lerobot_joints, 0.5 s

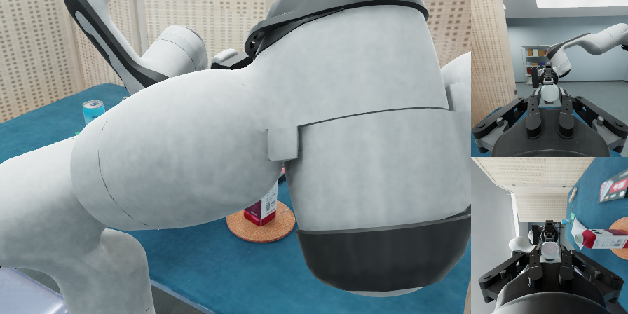R joints -102 58 71 -116 24 90 -74, 436 -345 286, -5 100 0, -1 0 -100, 38. L joints -16 23 -26 -120 -122 122 110, 432 -319 288, 5 -100 0, -100 -5 0, 38. Camera -247 -615 622, 72 47 -51, 55 -84 0
{"right_j1.pos": -101.8, "right_j2.pos": 57.7, "right_j3.pos": 70.5, "right_j4.pos": -116.4, "right_j5.pos": 23.6, "right_j6.pos": 89.8, "right_j7.pos": -74.1, "right_grip.pos": 45, "left_j1.pos": -15.7, "left_j2.pos": 23.0, "left_j3.pos": -26.2, "left_j4.pos": -120.1, "left_j5.pos": -122.4, "left_j6.pos": 121.9, "left_j7.pos": 109.5, "left_grip.pos": 45}

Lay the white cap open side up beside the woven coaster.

{"right_j1.pos": -101.8, "right_j2.pos": 57.8, "right_j3.pos": 70.5, "right_j4.pos": -116.1, "right_j5.pos": 23.4, "right_j6.pos": 89.5, "right_j7.pos": -74.0, "right_grip.pos": 0, "left_j1.pos": -15.4, "left_j2.pos": 22.9, "left_j3.pos": -26.3, "left_j4.pos": -120.4, "left_j5.pos": -122.3, "left_j6.pos": 121.7, "left_j7.pos": 109.6, "left_grip.pos": 83}
